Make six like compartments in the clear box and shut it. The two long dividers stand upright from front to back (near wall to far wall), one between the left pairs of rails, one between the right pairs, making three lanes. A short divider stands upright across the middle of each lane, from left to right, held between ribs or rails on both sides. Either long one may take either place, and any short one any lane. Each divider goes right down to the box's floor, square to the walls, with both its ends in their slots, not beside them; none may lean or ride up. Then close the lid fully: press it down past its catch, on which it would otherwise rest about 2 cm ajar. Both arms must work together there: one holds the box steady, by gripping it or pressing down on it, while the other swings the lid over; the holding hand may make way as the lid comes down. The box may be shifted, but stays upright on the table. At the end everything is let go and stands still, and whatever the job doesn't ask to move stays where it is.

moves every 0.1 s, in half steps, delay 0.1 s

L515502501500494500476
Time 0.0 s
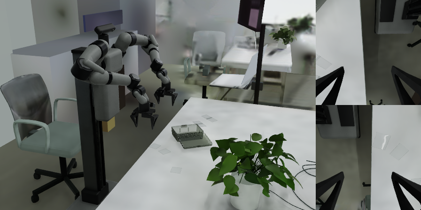C520 R481680647500600499593499464089e413592615 L512678732499600500407499536090e483592802

R499502496 L534508500500488500476
R499502496 L566514501502476499488
L582520497500468500500
L590522496500464500500e536532465
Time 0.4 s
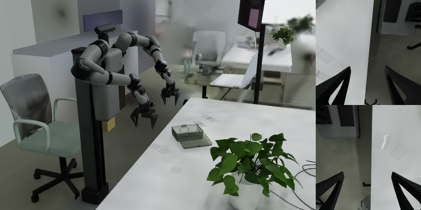C520 R481680647500600499593499464089e413592615 L524680733500600500402500521065e487595800

L588524497501464502500e537534461
L593520493499466498500
L596514490497466497500
L587522493499464503500
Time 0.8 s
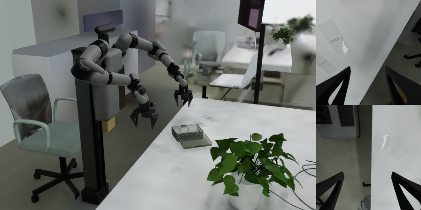C520 R481680647500600499593499464089e413592615 L542682734501600500400501498065e493602793

L583528495500464504500
L581540489500470500500
L576556491500472500500
L537578491501484502500
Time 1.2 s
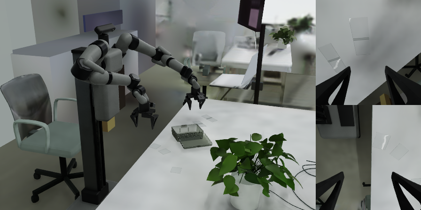C520 R481680647500600499593499464089e413592615 L560688734500600500404500472065e499610783

L507588491
L497570491
L499546496
L506516500
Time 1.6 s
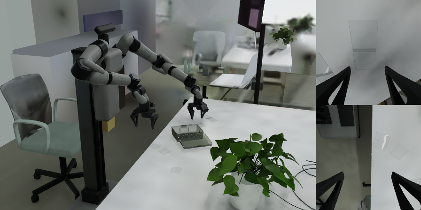C520 R481680647500600499593499464089e413592615 L561703733497600500405497468065e500619776

L511502500
L508500497
L506500498
L506500500
L506498500
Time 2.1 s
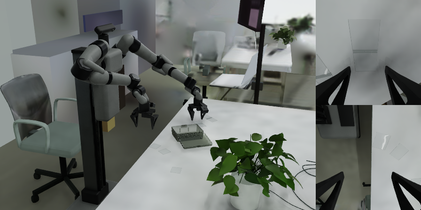C520 R481680647500600499593499464089e413592615 L561704733498600500405498468065e500620775

L506498498
hold
hold
hold
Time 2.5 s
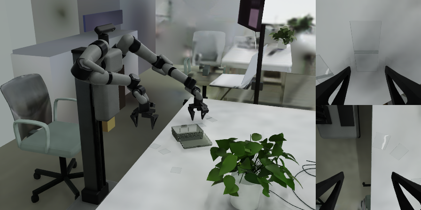C520 R481680647500600499593499464089e413592615 L562704733499600500405499468065e500620775

hold
L503506501
L503512501
L500514500
L497516497
L499516498
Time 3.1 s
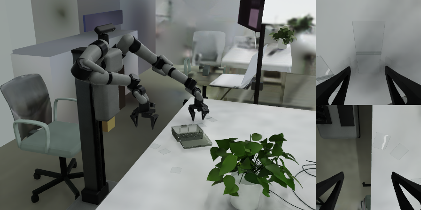C520 R481680647500600499593499464089e413592615 L563706733499600500405500468065e500621774

L501516497
L499514498
L497512499
L497510499
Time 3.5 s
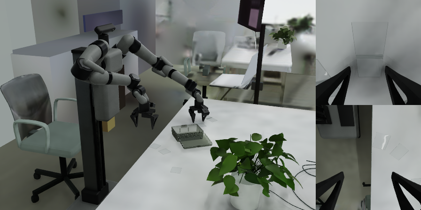C520 R481680647500600499593499464089e413592615 L563708733499600500405499468065e500622773

L498510501
L497508499
L496506500
hold
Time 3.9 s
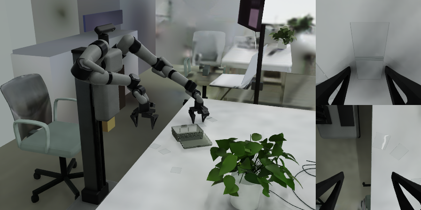C520 R481680647500600499593499464089e413592615 L563709733499600500405499468065e500623773

hold
L498504501
L498506501
L497504499
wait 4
L498502501500502500475
L500502500500502500475
L498504501499500503486
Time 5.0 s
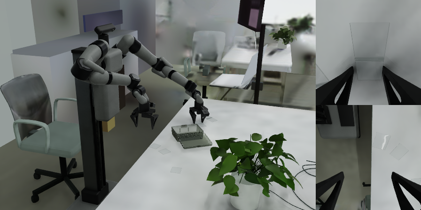C520 R481680647500600499593499464089e413592615 L563710733500600500405500469046e500623773

L498502501500500500494
L498502501500500500494
L499502503500500500494
L497504503501500502504
L499502503
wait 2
R510494509500494496460
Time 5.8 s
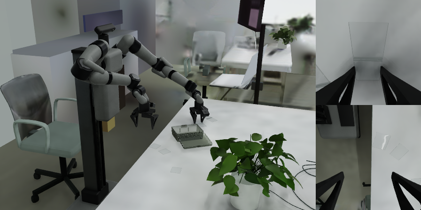C520 R481680647500600499593499464089e413592615 L563710733499600500405499468046e500624773

R519488516499488492460
R538476535499476481460 L498482501
R554468553498468473470 L499462503
R562462564500462470486e522478509 L499420498
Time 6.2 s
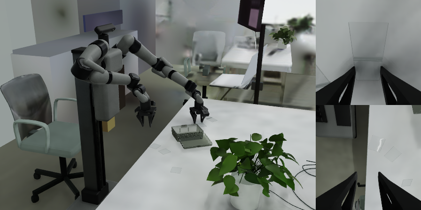C520 R487676651511599498596489476028e414590616 L562708731499600500405499470046e500621774

R560464563500462470500e526474512 L503386503
R567458554497464469500 L491386488491496510500
R568458552497466469500 L471408474484494521500
R560466559500464470500 L453440464479494529500
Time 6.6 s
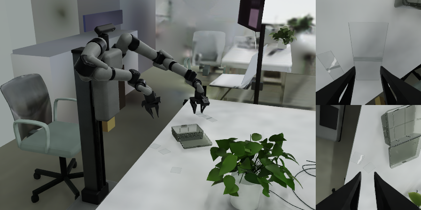C520 R499669664531595503595469501024e418588617 L560688728492600494406491468046e501612777

R559466557498464471500 L448454457476494532500
R559466557498464471500e532484512 L447460456476492534500
R560464559498464471500e535482513 L449460455476492534500
R562460558498464471500 L450456450476492532500
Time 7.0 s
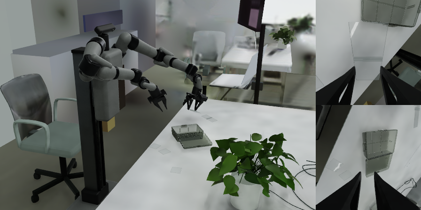C520 R509664673545588511586453522024e422588618 L550683721472594480411467468046e501610777

R563458560500464470500 L448458453476492532500
R562460558500464470500 L446460452475494535500
R562464558500464470500 L443462451475494535500
R559494551499476479500 L450468457479494531500e502492495
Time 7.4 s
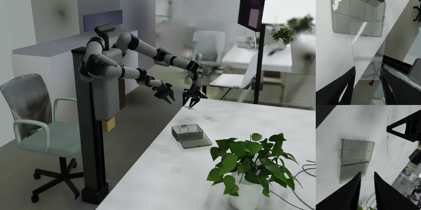C520 R521656684558578523567438542024e429588620 L540675712454581463423443471046e501609777

R558522542500486487500e560532518 L457472465482496526500e502488495
R538532535502492495500e549528516 L476478477488498515500
R522526524 L488482485493498509500
R507514514 L495488491495498504500
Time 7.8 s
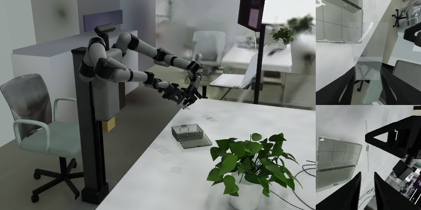C520 R532658690563573527557433547024e437593622 L532671706443568453434429476046e502609777

R501508508 L498490494
R498502507 L497494499e501488497
R498502507 L497496499e501488497
R500502504 L503494501
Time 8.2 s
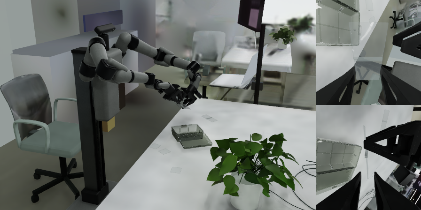C520 R532660691562573528557433547024e439594623 L531670704442566452436427477046e502609777

R500502504 L503494501
R499502503 L502496499
hold
hold
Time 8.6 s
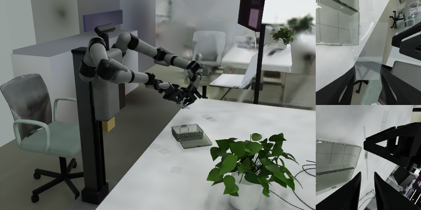C520 R532660692562573528557433547024e439594623 L532670704443566452435427477046e502608776

hold
hold
hold
hold
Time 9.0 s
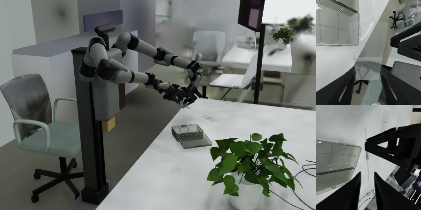C520 R532660692562573528557433548024e439594623 L532670704443566451435427477046e502608776

R503506503
R506510504
R512518508
R519524510
R521522511
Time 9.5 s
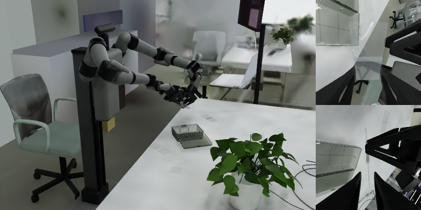C520 R535663693562573528557433548024e442597624 L532670704443566451435427477046e502608776

R519518510
R513510506
R510506503
R507498502
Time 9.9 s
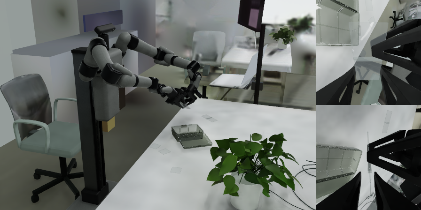C520 R537667695562573529557433548024e444599625 L532670704443566452435427477046e502608776

R504496500
R504496499
R504496499
R504496499
R504496499
R502496499
R502496499
hold
R500498500500500500476
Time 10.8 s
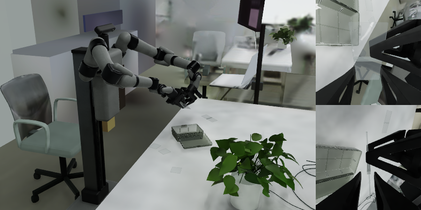C520 R537667695562573529557433548024e445600625 L532670704443566452435427477046e502608776

R500500500500500500476
R500500500500500500490
hold
hold
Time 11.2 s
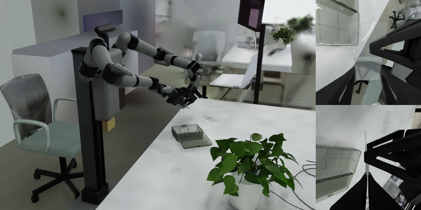C520 R537667695562573529557433548002e445600625 L532670704442566452435427477046e502608776

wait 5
L500500500500500500520
L500500500500500500520
L500500500500500500513
hold
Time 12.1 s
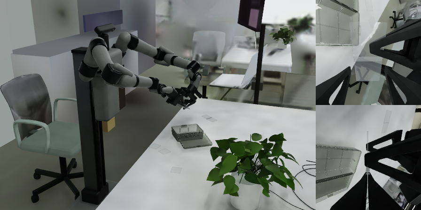C520 R537667695562573529557433548001e445600625 L532670704443566452435427477065e502608776

hold
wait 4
L512486510
L523472521
L551466545506500493500
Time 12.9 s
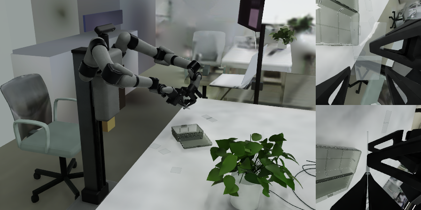C520 R537667695562573529557433548001e445600625 L533668705442565451436427478065e502605776

L572470567512500487500e500438487
R500502494498504507500 L577498576520498478500e498450490
R500506487497506514500 L572518567524498472500
R501510474493514528500 L565536566526498471500
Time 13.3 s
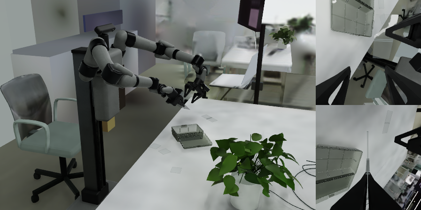C520 R536668694559576527561436547001e445599626 L548666720453578459427439468065e502598775

R505510462490518538500 L561544567526498473500
R507508461489520540500 L561544567524498474500
R505510462487520541500 L561544567524498474500
R502512465489520540500 L561546567524496474500
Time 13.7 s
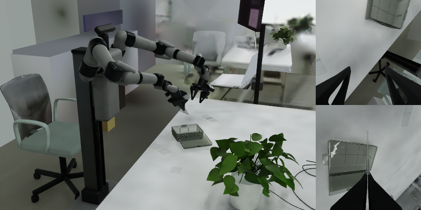C520 R536671687540590516580457542001e448598628 L560673732468591472419459459065e502598774

R502510465489522540500 L563544566524496474500
R501510463489522540500 L562542564524498474500
R503510467489520540500 L562540563524498474500
R504522477492514531500 L557556556523498476500
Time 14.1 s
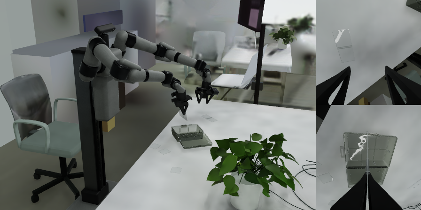C520 R536675677509600503595491529001e455598633 L575683749489599491414486451065e503603772

R504538488495510521500 L550572550520498478500
R499544498500504511500 L522588524511500490500
R497546503 L501594502
R500532504 L495570491
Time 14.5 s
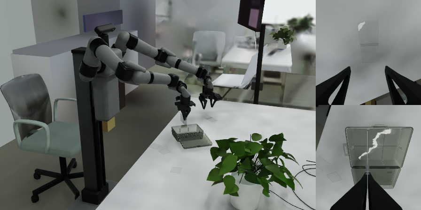C520 R536682675499600501597500524001e459600637 L582698757499600501414500449065e504610767

R503520503 L496546489
R501508504 L500520494
R501506502 L503504497
R501504502
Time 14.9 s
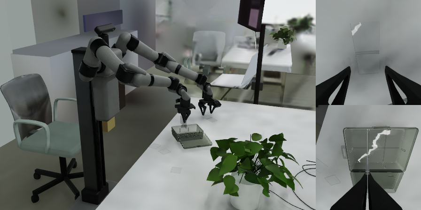C520 R536684675499600501597500524001e460602637 L581704755498600500414499449065e504614763

hold
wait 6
R500504500
R499508503497500499500
R497508503
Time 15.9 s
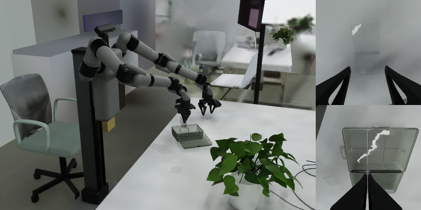C520 R536685675500600501597500525001e460603637 L581704755499600500414499449065e504614763

R497506503
R500504500
R500508500
R500512500
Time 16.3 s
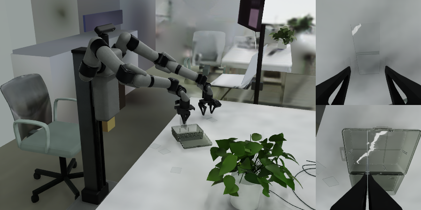C520 R536687676500600500597500526001e460603638 L581704755499600500414499449065e504614763

R500512500
R499508498
R500506500
R500506500
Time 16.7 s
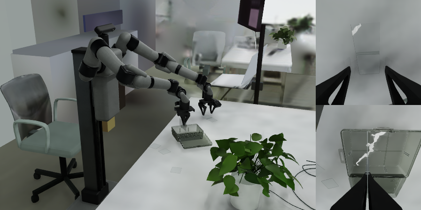C520 R535689676500600500597500526001e460604638 L581704755499600500414499449065e504614763

R499506503
R500506504
R501508502
R500510500
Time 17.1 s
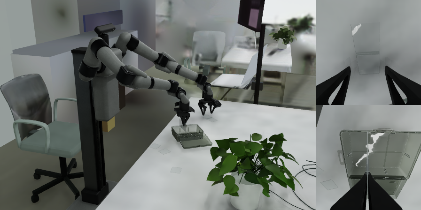C520 R535690677500600500597500526001e460605638 L581704755499600500414499449065e504614763

R499512498503500501500
R500510496505500502500
R502506495507502502500
R503504497509502501500
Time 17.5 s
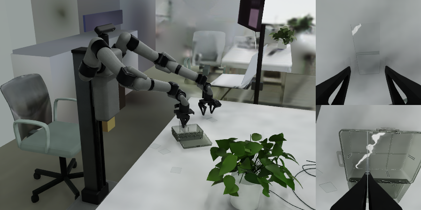C520 R535693676499600502596501526001e460607638 L581704755499600500414499449065e504614763

R505504496509502501500
R502508495507502502500
R500504496
hold
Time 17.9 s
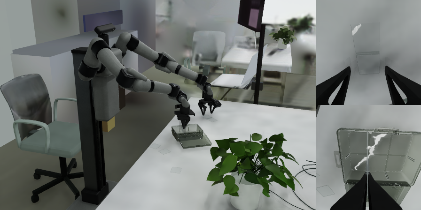C520 R535695677498600506596500527001e460608638 L581704755499600500414499449065e504614763

R504494499
R504494499
R502494499
hold
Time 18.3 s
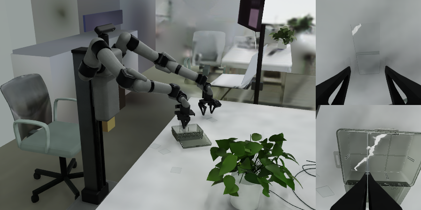C520 R536694677498600507596500527001e460609638 L581704755499600500414499449065e504614763

R500498496
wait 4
R500502500500502500500
R501504502500504500500
R501504502
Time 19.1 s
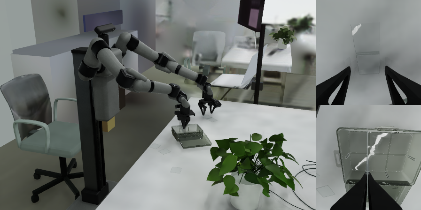C520 R536694676498600507597500526001e460608638 L581704755499600500414499449065e504614763

R501504502
R501506502
R501506502
R501508502
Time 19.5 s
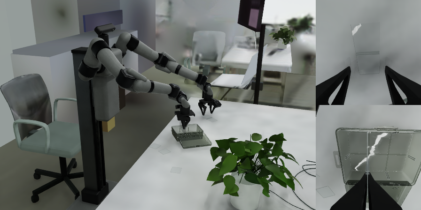C520 R535695676498600507597500525001e460609638 L581704755499600500414499449065e504614763

R503508501
R502510499
R500512500
R500500500
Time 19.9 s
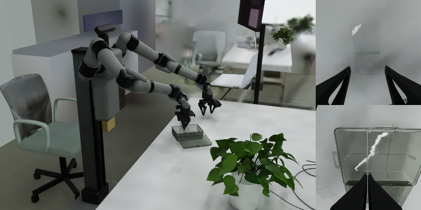C520 R536695676499600507597500524001e460609638 L581704755499600500414499449065e504614763

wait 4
R498500501
R498498501
R498498501497500499500
R500500500
R499502503
R500504500
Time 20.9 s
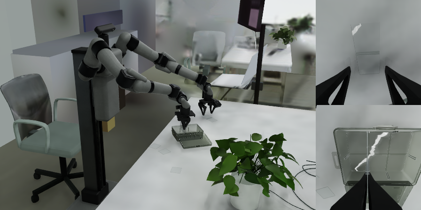C520 R536695676499600507597500524001e460609638 L581704755499600500414499449065e504614763

R500506500
R501506502
R501506504
R501508502
R500510500
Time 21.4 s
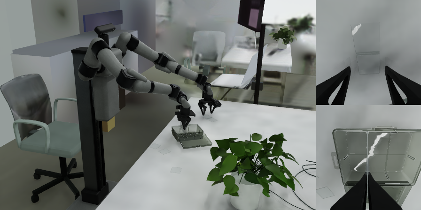C520 R536695676499600506597499524001e460609638 L581704755499600500414499449065e504614763

R500514500
R500500500
R500500500
hold
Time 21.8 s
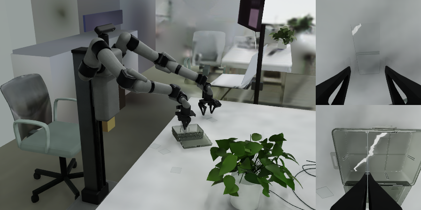C520 R537695676499600506597499524001e461609639 L581704755499600500414499449065e504614763

hold
R498500501497500499500
R498500501496500500500
R498500501491500499500
R499498503486498497500
R498494507486498497500
R501490508486498497500
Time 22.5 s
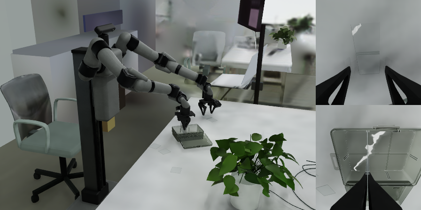C520 R536696675500600498597500524001e461608640 L581704755499600500414499449065e504614763

R505484507488500496500
R500482506490500497500
R501480502495498498500
R501480497
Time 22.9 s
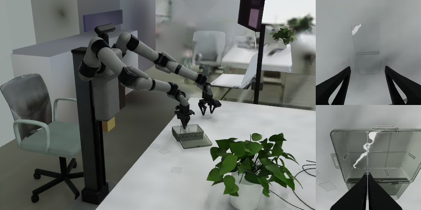C520 R536693676503600493597499524001e462607641 L581704755499600500414499449065e504614763

R500484496
R499488496
R499496496
R499502498
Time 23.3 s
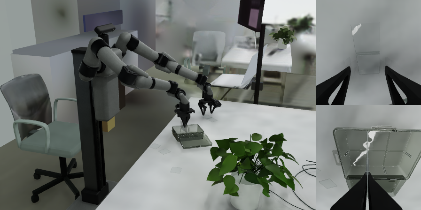C520 R537692676503600492597499524001e462605641 L581704755499600500414499449065e504614763

R500508500
R499508503
R499512498
R497516497
R496516500
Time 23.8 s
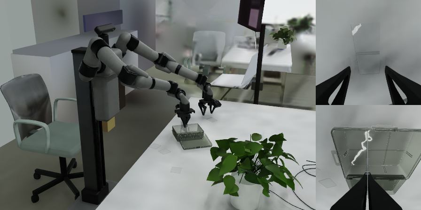C520 R537692675504600491597498524001e462606641 L581704755499600500414499449065e504614763

R492516503
R492514503
R492514503
R492514503
R492514503
R492514503
R492514503
R490516502513502506500
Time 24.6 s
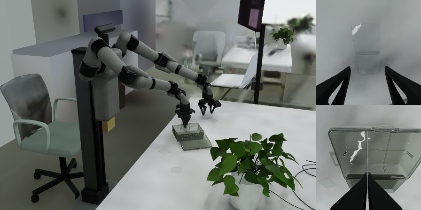C520 R537692675504600491597498524001e462606640 L581704755499600500414499449065e504614763

R486518503525502510500
R485518501520502508500
R493510488505504502500
R503498497
